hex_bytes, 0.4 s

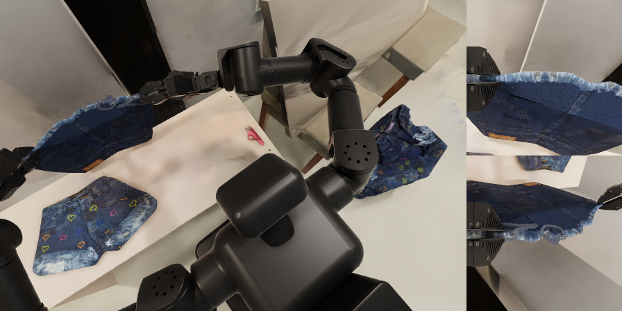R -273 712 433, -89 45 4, -21 -49 85, 10. L -578 707 241, -15 68 71, 64 62 -46, 9. Camera 1038, 0 95 32, 100 0 0

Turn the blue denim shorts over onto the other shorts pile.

8B37BB8D383081380AFFF6F47A37C07E97FD7FEFFF
